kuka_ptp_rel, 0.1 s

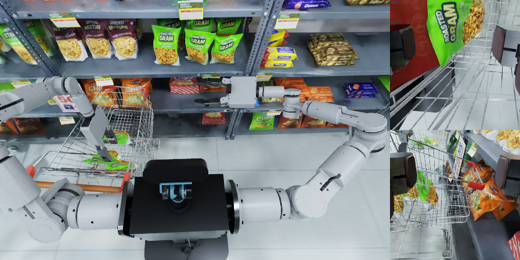R joints 7 38 141 90 23 45 -135, 576 -91 81, 20 96 -20, 98 -18 13, 101. L joints 129 -70 -95 -87 19 -64 91, 366 385 -137, -16 -4 -99, 98 -9 -15, 101. Camera -146 -30 928, 51 -3 -86, -4 -100 1

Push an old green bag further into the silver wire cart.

R: GRIP(100.4)
L: PTP_REL {A1 -1.50, A2 0.12, A3 -0.17, A4 1.68, A5 -0.07, A6 -3.27, A7 0.38}
L: GRIP(100.1)
